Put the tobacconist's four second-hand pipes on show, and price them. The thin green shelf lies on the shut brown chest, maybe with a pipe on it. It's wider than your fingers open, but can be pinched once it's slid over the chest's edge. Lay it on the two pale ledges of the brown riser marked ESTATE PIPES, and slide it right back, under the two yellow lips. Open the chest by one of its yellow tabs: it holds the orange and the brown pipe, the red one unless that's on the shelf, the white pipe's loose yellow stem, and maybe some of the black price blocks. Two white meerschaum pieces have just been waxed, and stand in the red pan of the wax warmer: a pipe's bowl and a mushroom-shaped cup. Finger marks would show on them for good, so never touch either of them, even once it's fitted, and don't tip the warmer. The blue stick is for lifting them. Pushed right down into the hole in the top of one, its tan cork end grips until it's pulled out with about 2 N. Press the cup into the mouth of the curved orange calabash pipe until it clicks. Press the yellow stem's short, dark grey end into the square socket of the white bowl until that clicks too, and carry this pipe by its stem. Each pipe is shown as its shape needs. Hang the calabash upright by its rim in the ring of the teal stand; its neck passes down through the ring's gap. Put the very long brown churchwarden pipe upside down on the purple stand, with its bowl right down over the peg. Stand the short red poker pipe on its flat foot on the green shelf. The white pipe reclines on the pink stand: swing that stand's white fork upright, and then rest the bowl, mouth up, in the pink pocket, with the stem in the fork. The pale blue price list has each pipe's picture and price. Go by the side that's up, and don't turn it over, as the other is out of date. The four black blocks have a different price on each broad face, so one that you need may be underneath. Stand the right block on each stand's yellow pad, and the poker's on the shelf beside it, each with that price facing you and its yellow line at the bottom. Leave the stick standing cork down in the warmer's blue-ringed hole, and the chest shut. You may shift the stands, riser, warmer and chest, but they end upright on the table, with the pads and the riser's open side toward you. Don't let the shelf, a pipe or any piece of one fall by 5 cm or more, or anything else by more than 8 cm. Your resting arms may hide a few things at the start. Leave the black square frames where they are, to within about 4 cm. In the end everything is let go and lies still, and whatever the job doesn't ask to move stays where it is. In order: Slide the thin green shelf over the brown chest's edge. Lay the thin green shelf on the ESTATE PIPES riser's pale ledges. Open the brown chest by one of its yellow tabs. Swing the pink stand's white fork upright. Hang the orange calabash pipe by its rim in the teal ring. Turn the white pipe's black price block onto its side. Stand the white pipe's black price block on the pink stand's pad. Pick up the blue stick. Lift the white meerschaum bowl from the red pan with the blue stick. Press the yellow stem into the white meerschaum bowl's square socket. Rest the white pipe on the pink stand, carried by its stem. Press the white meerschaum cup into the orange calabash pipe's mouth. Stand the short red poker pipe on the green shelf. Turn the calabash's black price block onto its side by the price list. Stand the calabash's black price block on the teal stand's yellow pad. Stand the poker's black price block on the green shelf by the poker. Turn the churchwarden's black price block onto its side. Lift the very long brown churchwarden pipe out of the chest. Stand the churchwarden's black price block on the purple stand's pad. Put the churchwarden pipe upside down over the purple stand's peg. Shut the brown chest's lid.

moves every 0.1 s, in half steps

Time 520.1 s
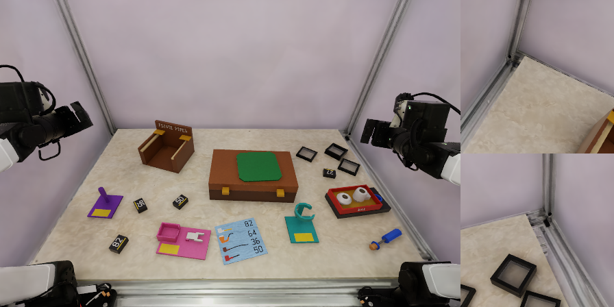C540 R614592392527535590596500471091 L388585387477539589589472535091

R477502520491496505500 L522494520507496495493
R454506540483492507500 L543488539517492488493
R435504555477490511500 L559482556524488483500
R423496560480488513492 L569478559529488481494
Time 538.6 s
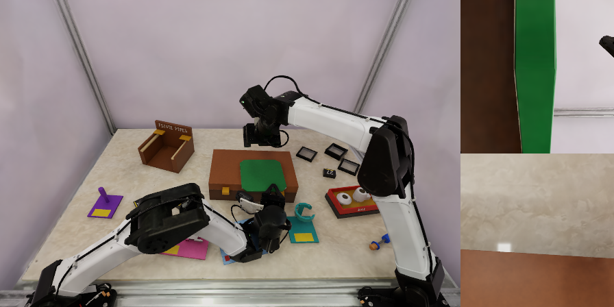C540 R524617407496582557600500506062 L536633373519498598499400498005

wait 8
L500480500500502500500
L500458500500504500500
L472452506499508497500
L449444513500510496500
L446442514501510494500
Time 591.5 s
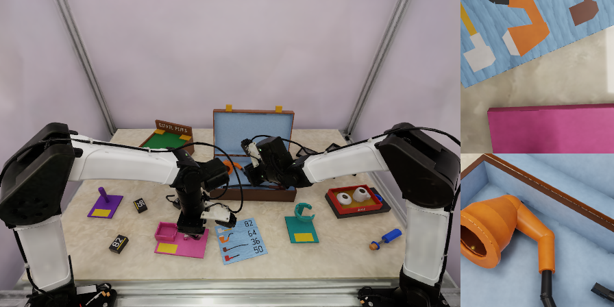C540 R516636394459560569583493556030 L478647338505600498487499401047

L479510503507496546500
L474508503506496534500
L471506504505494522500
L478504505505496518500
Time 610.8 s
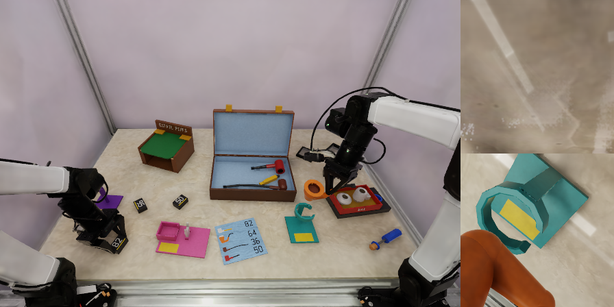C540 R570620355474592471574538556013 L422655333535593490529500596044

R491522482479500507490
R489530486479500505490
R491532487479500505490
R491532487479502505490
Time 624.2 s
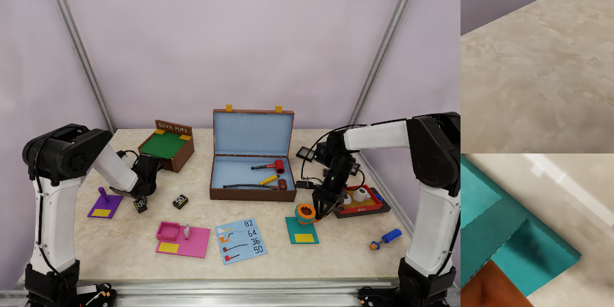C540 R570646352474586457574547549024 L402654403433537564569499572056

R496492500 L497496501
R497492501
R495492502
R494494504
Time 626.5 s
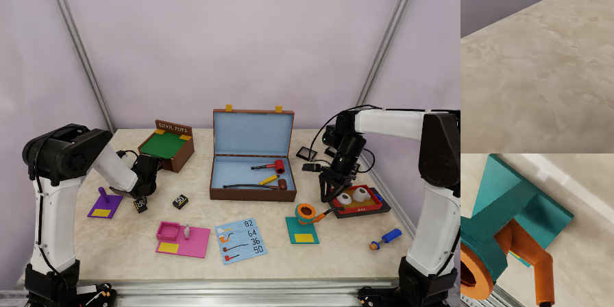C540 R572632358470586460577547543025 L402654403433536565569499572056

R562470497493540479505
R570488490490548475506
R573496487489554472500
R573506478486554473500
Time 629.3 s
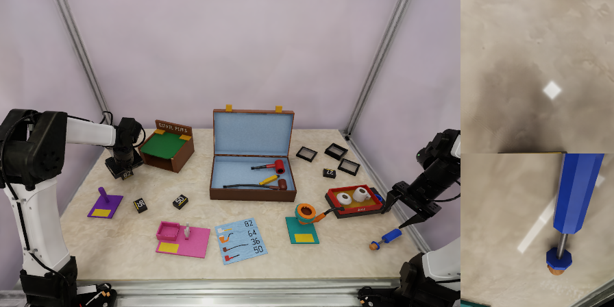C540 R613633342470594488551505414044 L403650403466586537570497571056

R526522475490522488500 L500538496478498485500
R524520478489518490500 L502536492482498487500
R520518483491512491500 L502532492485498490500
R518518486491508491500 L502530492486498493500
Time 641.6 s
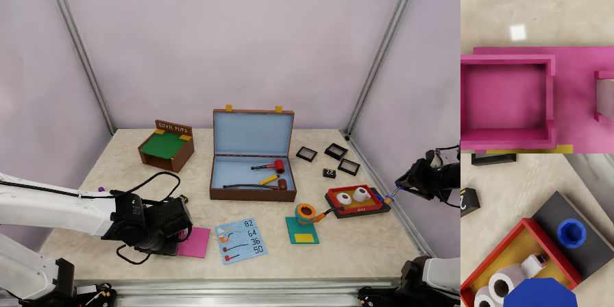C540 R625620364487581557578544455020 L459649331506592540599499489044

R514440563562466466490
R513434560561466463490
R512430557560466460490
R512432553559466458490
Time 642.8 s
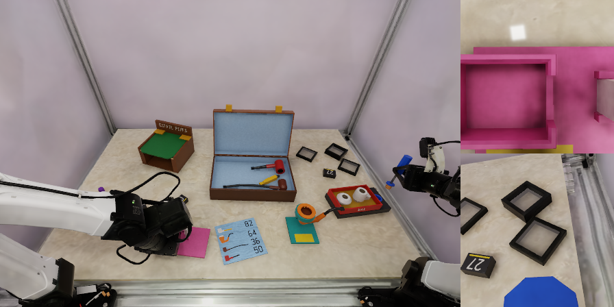C540 R628618375490543590599514505020 L459649331506592540599499489044

R501520525539480466490 L497512505
R499516520534484472490 L498514504
R500504518532488476490 L498516504
R502496519530490479490 L496516503
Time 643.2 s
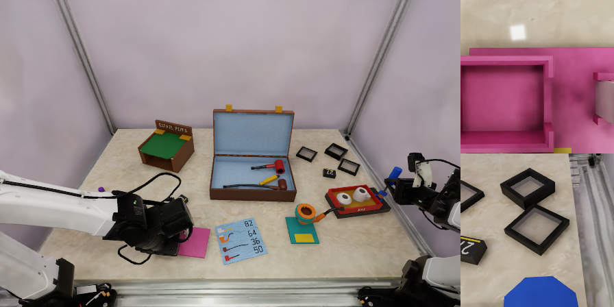C540 R627629375488539591599508509020 L459650331506592540599499489044

R505488518528492480490 L495516502
R505484518525492481490 L493518501
R503480517523492485490 L491516500
R502480514520492486490 L491516500
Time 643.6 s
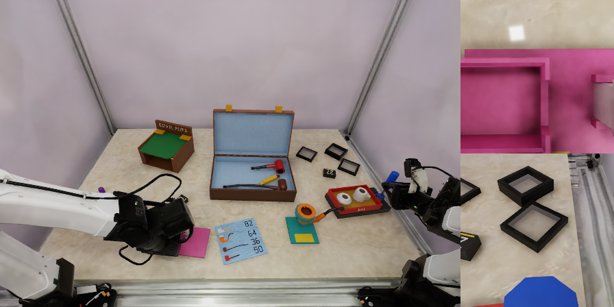C540 R627633375489536593599505510020 L460650331506591540599498489044

R502482514518492486490 L491516500
R500484513517492488490 L491516500
R501486512517492488490 L491516500
R499490511514492489490 L491516500
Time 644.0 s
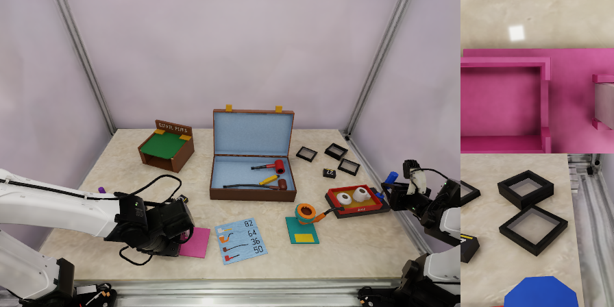C540 R627634376489533594599502511020 L460651331506591540599498489044

R498490508511494492490 L491514500
R501488507510494494490 L491514500
R499488506508494493490 L491512500
R499488506508494493490 L489512499
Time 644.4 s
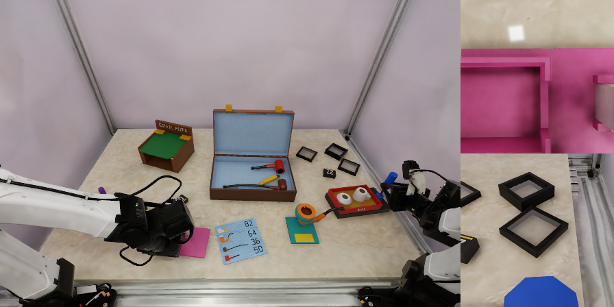C540 R627634376489532594599501511020 L460651331506591540599498489044

R499488506507494495490 L491510500
R499488506507494495490 L496506500
R501488507507496495490
R502486505507496495490
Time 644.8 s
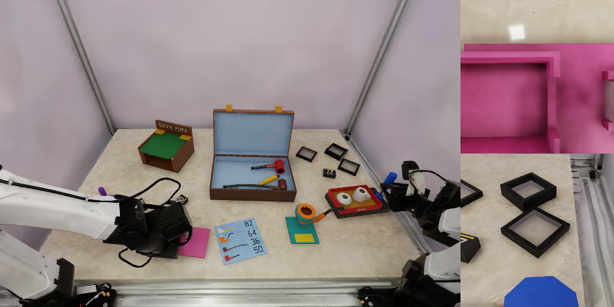C540 R627634376488531594599500513020 L459653331506591540599498489044

R502486505506498496490
R502488505
R500492504
R501494503
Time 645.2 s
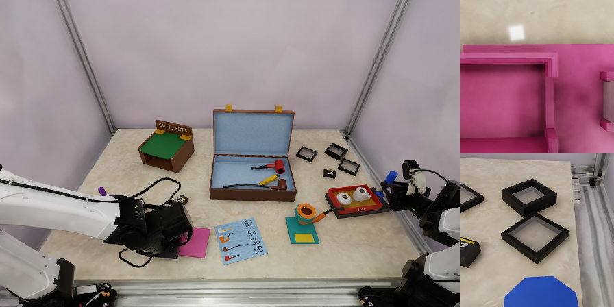C540 R627633377488529595599498514020 L459653331506591540599498489044

R501496503
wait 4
L495498502501498498490
L491496505
L491496505
L497492505
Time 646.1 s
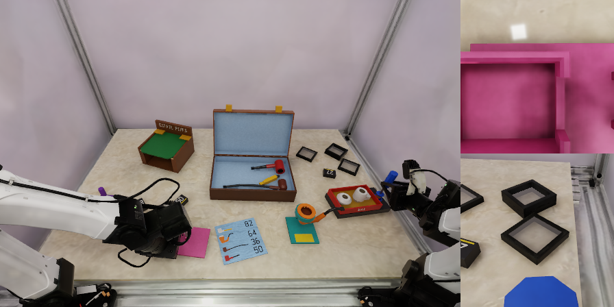C540 R627633377488529595599498514020 L458653331505592540599499489044

L499494502
L500496500501500498490
L500496500501500498514
L500496500501500498514
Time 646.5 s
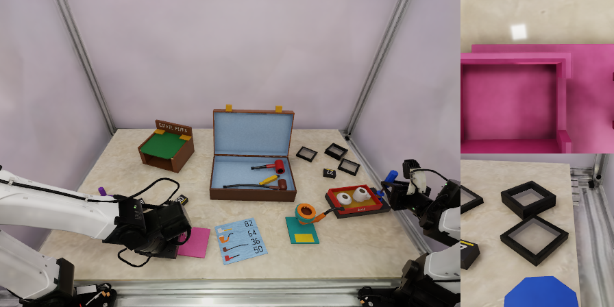C540 R627632377488529595599498514020 L458653331505592540599499489049

L500496500501500498513
L502496501
L502494501
L502494501
L502496501
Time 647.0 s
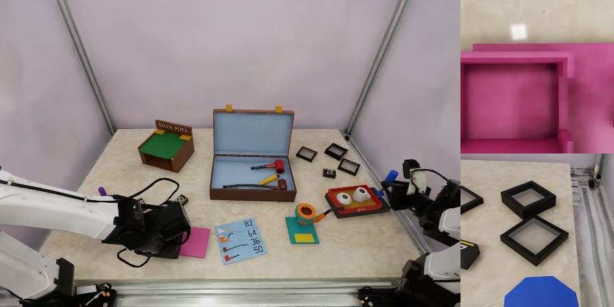C540 R627632377488529595599498513020 L458653331506592540599499489056

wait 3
R503504499
R501510498497500501490
R500512500
R498514499495500502490
R500520500
R502526501
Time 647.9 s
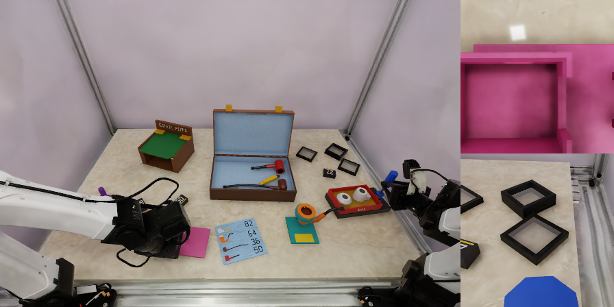C540 R627633377487529595599499513020 L458653331506591540599498489056

R502530501
R501530503
R503518504501500498490
R502510501
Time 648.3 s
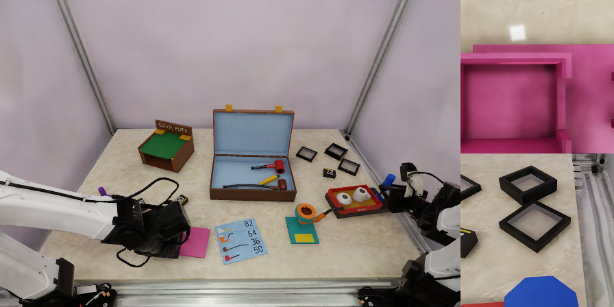C540 R627637377487532594599502513020 L458653331506591540599498489056

R502504501
hold
hold
hold
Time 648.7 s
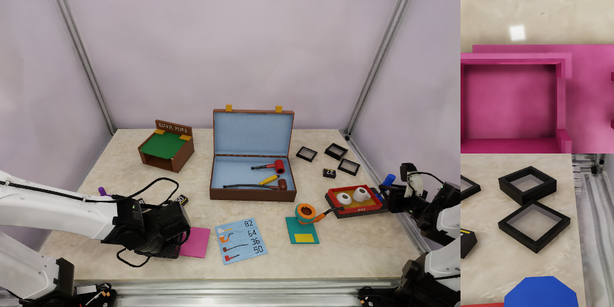C540 R627637377487532594599501513020 L458653331506591540599498489056

hold
hold
hold
R499502497
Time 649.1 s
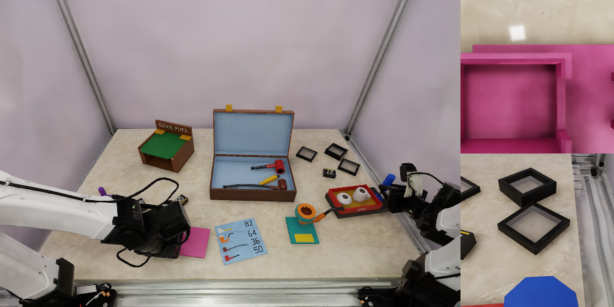C540 R627637377487531594599500513020 L458653331506591540599498489056

R499502497
R499502497
R499504497
R499504497
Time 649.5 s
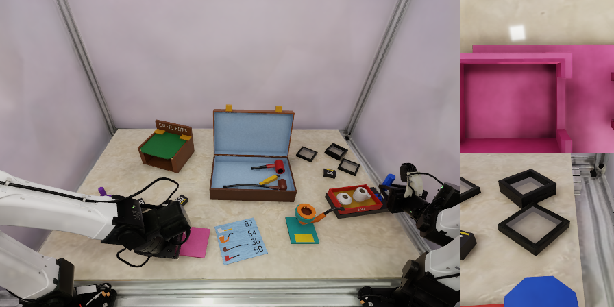C540 R627637377487530594599500513020 L458653331506591540599498489056

R499504497497500501522 L495482491
R499504497497500501522 L492468485499500502500
R499504497497500501520 L488456479
R498504499 L491462482498498504500
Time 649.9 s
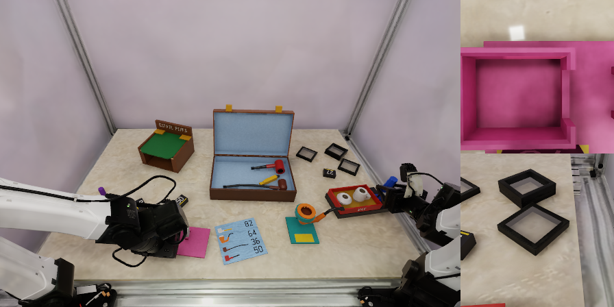C540 R627637377487530594599500513041 L457651330507591540599498489056

R498504499 L499462484
R498504499 L504466488
R499504497 L505464489502498501500
R498504499 L505464489
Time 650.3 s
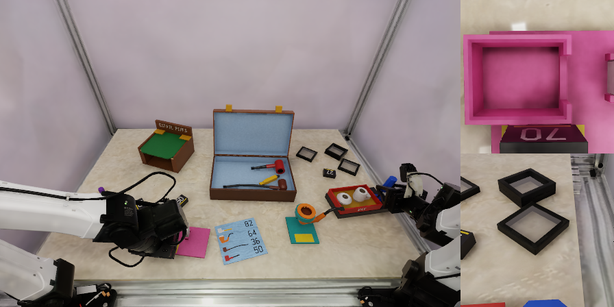C540 R627637377488531594599500513041 L456647328506592539599499489056

L504464491
L505464494
L505464494504498497500
L506468496
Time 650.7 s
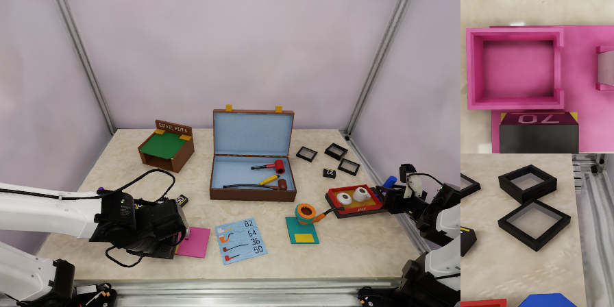C540 R627638377487532594599501513041 L457645327506592539599498489056

L505472498
R502496501 L504476500
L506480501
L506480501
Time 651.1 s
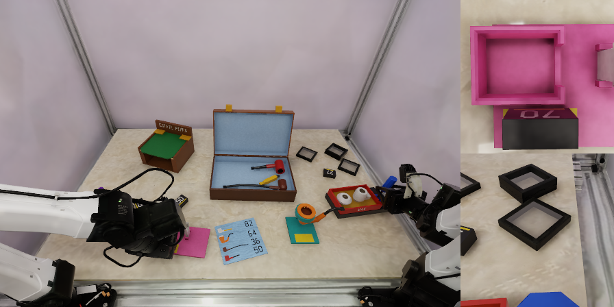C540 R627638377487532594599501513041 L456643327506592539599498489056

R499496502 L506480501
R499496502 L505482503
L501490503
L498496504
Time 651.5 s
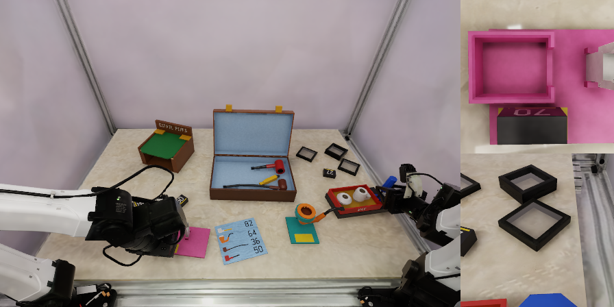C540 R627638377487532594599501513041 L457641327507591540599497489056

hold
hold
hold
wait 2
L530492508494512499500
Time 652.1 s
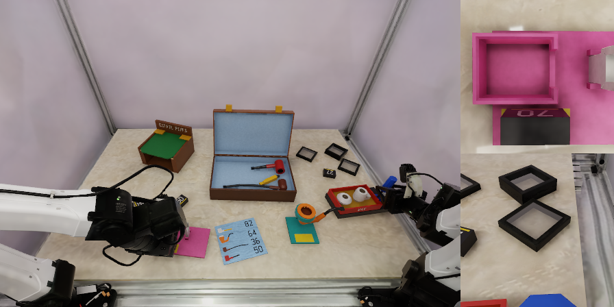C540 R627638377487532594599501513041 L457641327507591541599497489056

L557484515487524498500
L569482518484528497500
L574486521479536497495
L574490521478540496495
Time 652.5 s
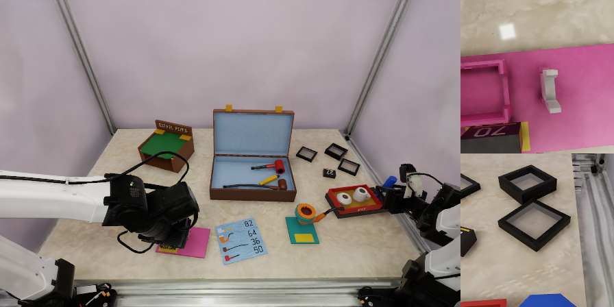C540 R627638377487532594599501513041 L467636330512593536598496479053

L571492519480540495500
L577490525482544491500
L577490529484546488500
L572490531487542487500
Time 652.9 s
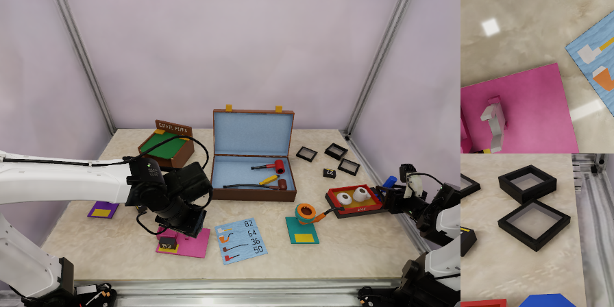C540 R627638377487532594599501513041 L475634334518594528593493465052

L575490537488544483494
L580490542492548480494
L573492538494544481500
L577492547495546478500
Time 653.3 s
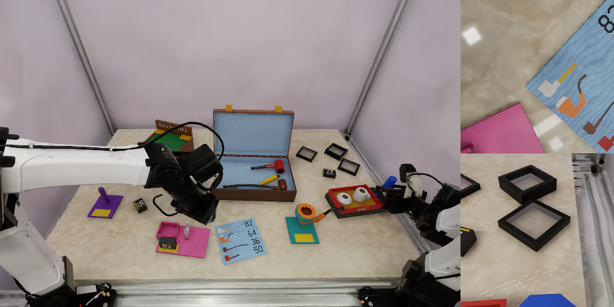C540 R627638377487532594599501513041 L486631342528594521584486448046

L578492550499548475500
L571492546498544477500
R501498498487500500500 L572494553502546474495
R500498496472500497500 L573494556503548472495
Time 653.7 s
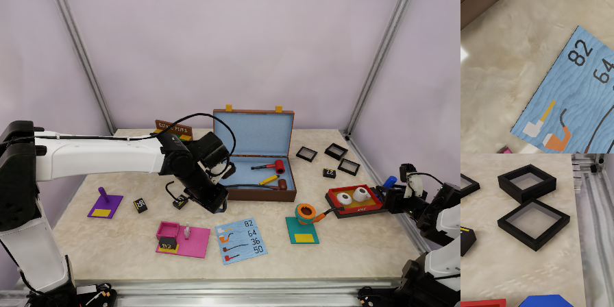C540 R628637377488533594599500513041 L494631349537592515573481434043

R500500496470500498500 L566494548503542472500
R494516490458498499500 L567496558505544471500
R486546478444500506500 L568496560509548469500
R484554474445500508500 L561494552507542472500
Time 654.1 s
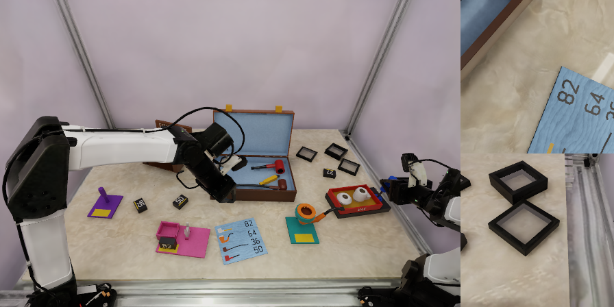C540 R629632379490543590599497512041 L501631358547588511559478423041

R485542472444500506500 L561498561509544469495
R486538469440500504500 L560498563511548468495
R487534471449498504500 L555496552509540469500
R486528471448498501505 L553500560512542466500
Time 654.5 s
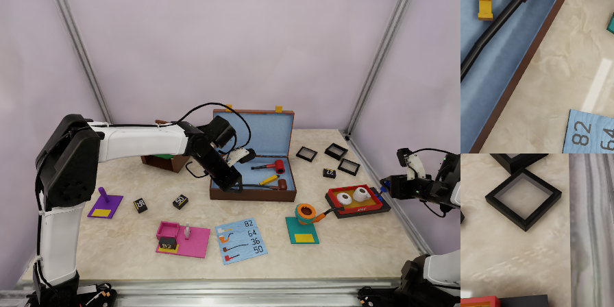C540 R629633378491560579599499512041 L507632367555583506545477414037

R486528466445498502505 L551502563515546465500
R484524470453498501500 L548496553514540467500
R487520471451498500500 L542502563518542464495
R488532465444500501500 L534504562520542463495
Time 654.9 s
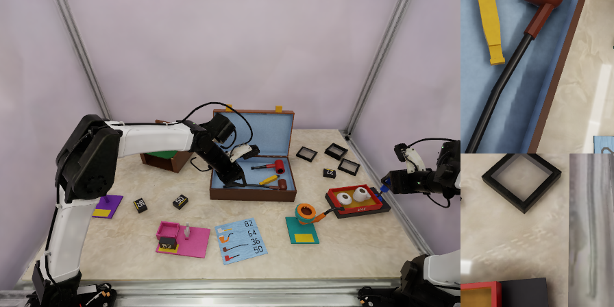C540 R629631378493572569599499512045 L511634375563578502529479407034

R486534466449498504500 L533498550519538467500
R487526471453498501500 L529502554521536466500
R488526470454498502500 L524500547520534468500
R488522474457498501500 L524498550521534466500
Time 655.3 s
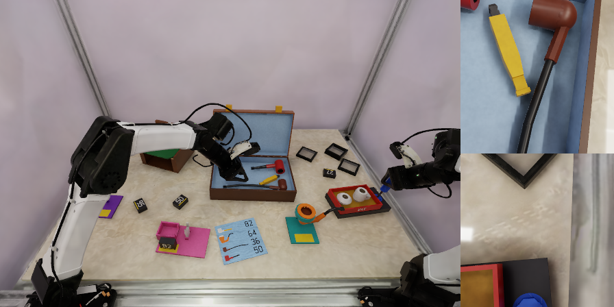C540 R629631377494582557599499511045 L513636382569572500517484403032

R489520477465498503500 L518496540517528470500
R488522474468498502500 L513496533515526474495
R487522476470498503500 L514494527514524476495
R487520480471498504500 L514492527515524474500
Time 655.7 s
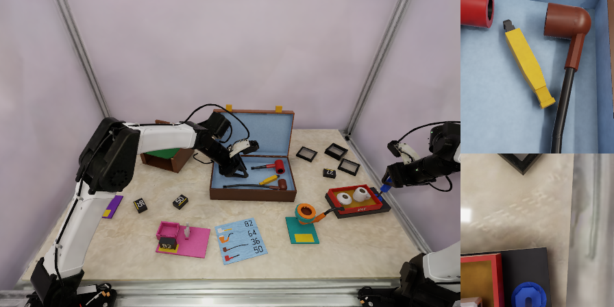C540 R629630377495587549599499512045 L514638388573568499508491401028

R488518483473498505500 L512496526512522475500
R488518483476498504500 L508498524510520476500
R488518483476498504500 L507498526509518478500
R488518483476498504500 L508496524511518478500
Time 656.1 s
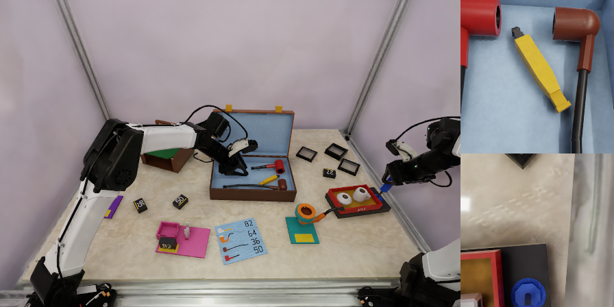C540 R629629377496590543599499512045 L515639391576565498502496400028

R488518483478498505500 L508494520509516478500
R488518483479498505500 L507492512507514481500
R487518480482500505500 L505492507504512482500
R488518483484500505500 L504492504503512484500
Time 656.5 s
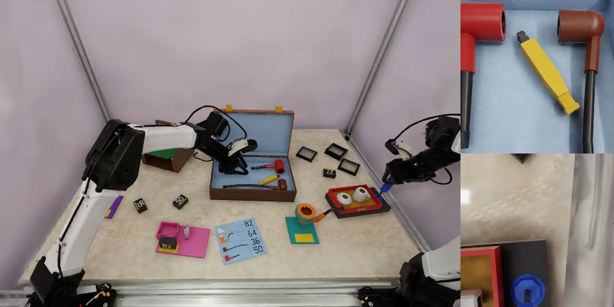C540 R629629377496592540599499512045 L515639393578563498499498400028

R488518483486498506500 L504492504501510485500
R491516487488500505500 L504494504501510485500
R494512490492500503500 L503496504500508487500
R496504496 L504496502498506490500
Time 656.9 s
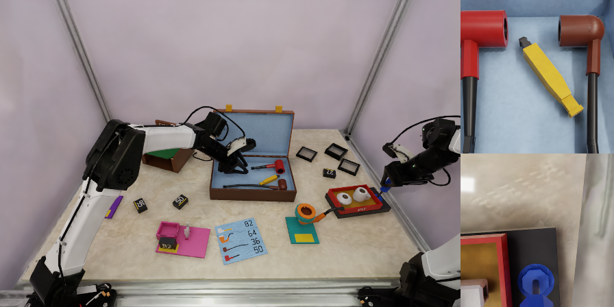C540 R628632375494594534599502513045 L515639394580559497497500400028

L504494497499506493500
L505496494
L504496496
hold
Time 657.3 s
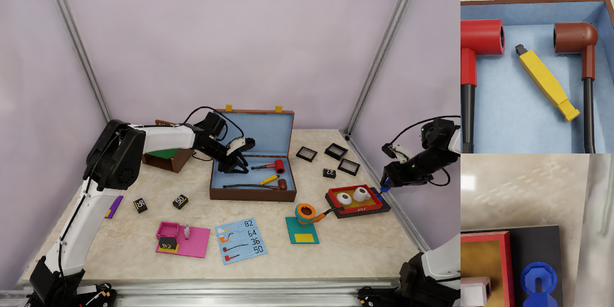C540 R628632375494594534599502513045 L515638394582557495494499400028

hold
hold
L499504497
L499504497
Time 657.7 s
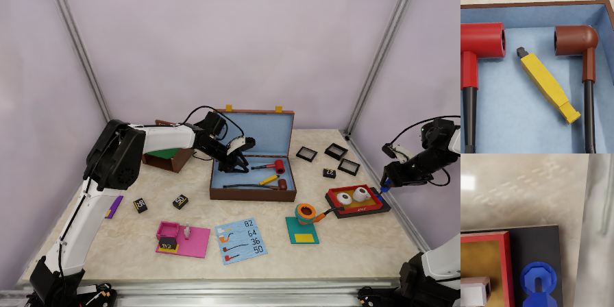C540 R628632375494594534599502513045 L516637394582557495494500400028

R501498503502500501460 L511506496490486502505
R501498503502500501460 L520506496481472502505
R501498503502500501469 L526508493476466504509
R501498503502500501480 L525512486476466504505
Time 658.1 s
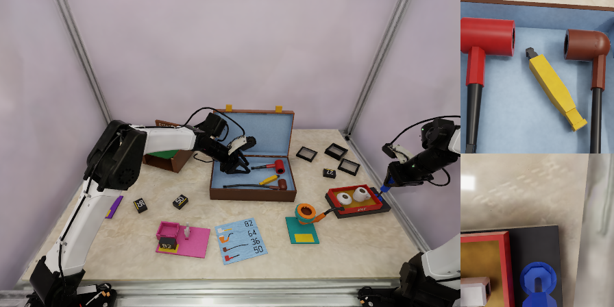C540 R628632375494594534599502513020 L517639394582557498503492400035

R501498503502500501480 L527506482480470504500
R501498503502500501480 L517498488487478503500
L512488493490480502505
L511484496493480501505
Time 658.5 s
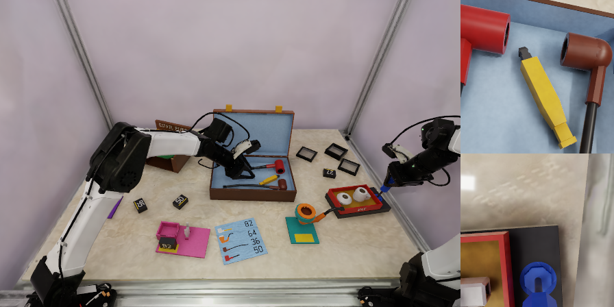C540 R628632375494594534599502513020 L520641392582558500511484402040

L512484493493480501500
L515486487491480500500
L515482487496484500500
L511476492498486499500
